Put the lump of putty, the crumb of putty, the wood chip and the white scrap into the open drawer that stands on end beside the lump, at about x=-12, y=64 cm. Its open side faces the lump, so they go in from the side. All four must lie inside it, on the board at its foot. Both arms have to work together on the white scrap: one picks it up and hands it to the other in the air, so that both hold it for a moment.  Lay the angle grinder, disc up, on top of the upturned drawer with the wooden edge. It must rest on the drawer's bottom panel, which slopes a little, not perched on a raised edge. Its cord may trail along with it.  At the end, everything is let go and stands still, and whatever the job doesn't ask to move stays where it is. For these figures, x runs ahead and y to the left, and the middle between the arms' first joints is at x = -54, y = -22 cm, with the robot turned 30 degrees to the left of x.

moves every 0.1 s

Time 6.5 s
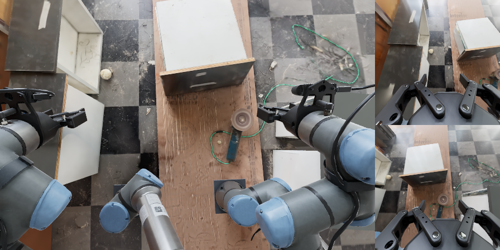C584 R573643280497589546600502503087 L419644277499589546600500503088

L506504500499499500460
L512508501499498499460
L529519502498495499460
L541527502497493498469
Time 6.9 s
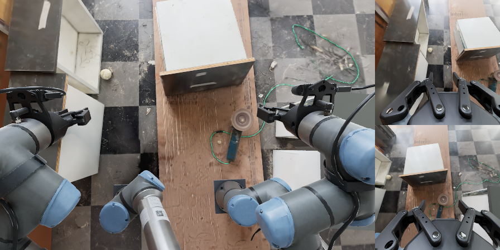C584 R573643280497589546600502503087 L426648277498590544600499507052

L555537503496490498484
L559539503495489497493
L562542503495489497500
L562543502495489497500
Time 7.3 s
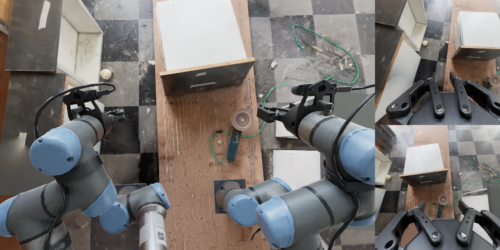C584 R573643280497589546600502503087 L447663278496592538598496521040

L561545499495489497500
L561545497494489497500
L559546493494489497500
L559547492494488497500
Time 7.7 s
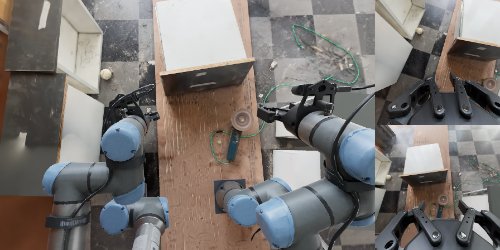C584 R573643280497589546600501503087 L469680276494595530594495535040

L557548488495488497500
L556549486495489497500
L554550483495489497500
L553550482494488497500
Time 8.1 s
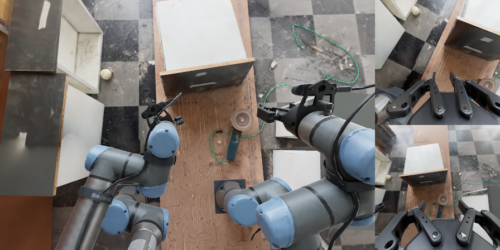C584 R573643280497589546600501503087 L490698271494597523587494549040

L553550481494488497500
L553551481495489497500
L553552482495489497500
L553552483495489497500
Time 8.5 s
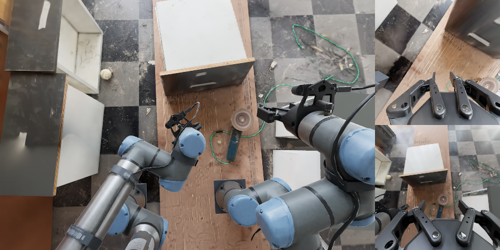C584 R573643280497589546600501503087 L509716264495599516579495561040

L554552485494489497500
L554551487495489497500
L555552488495489497500
L555552489495489497500
